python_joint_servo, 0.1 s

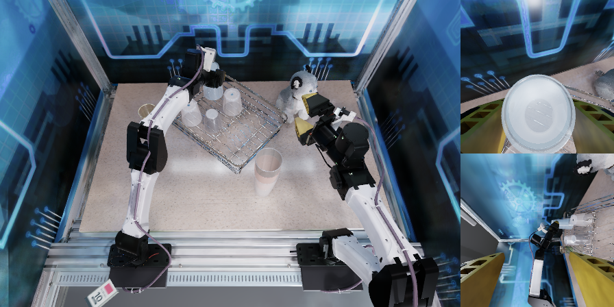R joints 8 53 40 13 -20 90, 333 -195 343, 87 49 0, 0 0 -100, 93. L joints -19 138 128 -21 1 -1, 637 82 201, 80 -29 -52, -34 -94 1, 69. Camera -173 3 961, 51 1 -86, 0 -100 -1
right.servo_j([0.147, 0.925, 0.699, 0.229, -0.358, 1.572])
right.gripper.move(0.093)
left.servo_j([-0.332, 2.401, 2.241, -0.370, 0.012, -0.011])
left.gripper.move(0.069)

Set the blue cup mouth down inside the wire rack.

left.servo_j([-0.331, 2.387, 2.236, -0.380, 0.000, -0.015])
left.gripper.move(0.054)
